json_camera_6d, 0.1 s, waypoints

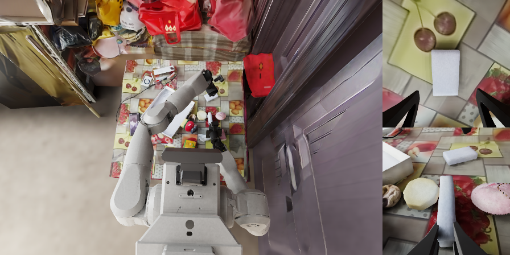R 133 -23 1458, -13 -71 69, 99 -11 8, 15. L 134 -247 1486, 24 26 94, 46 82 -34, 71. Camera 1416, 0 -32 -95
{"right": {"position": [0.133, -0.023, 1.458], "rotation": [-0.014, -0.693, -0.721, 0.991, -0.107, 0.083], "gripper": 0.015}, "left": {"position": [0.134, -0.247, 1.486], "rotation": [0.855, -0.513, -0.075, 0.461, 0.818, -0.344], "gripper": 0.071}}

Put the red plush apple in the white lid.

{"right": {"position": [0.133, -0.036, 1.412], "rotation": [-0.022, -0.690, -0.724, 0.991, -0.112, 0.077], "gripper": 0.010}, "left": {"position": [0.134, -0.247, 1.485], "rotation": [0.852, -0.517, -0.080, 0.463, 0.817, -0.344], "gripper": 0.072}}
